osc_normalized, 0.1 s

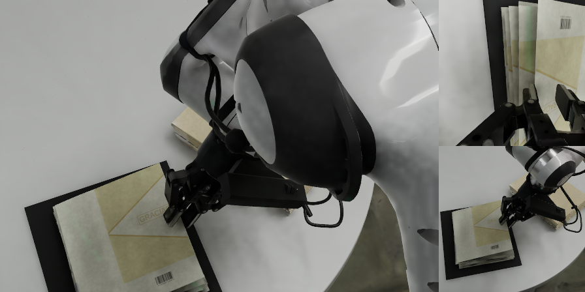R 503 188 76, -20 55 -81, -9 81 58, 28. Camera 1 217 1032, 54 -9 -84, -17 -98 0

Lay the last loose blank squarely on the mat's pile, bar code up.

[0.010, -0.007, 0.095, -0.030, -0.012, 0.015, 0.35]
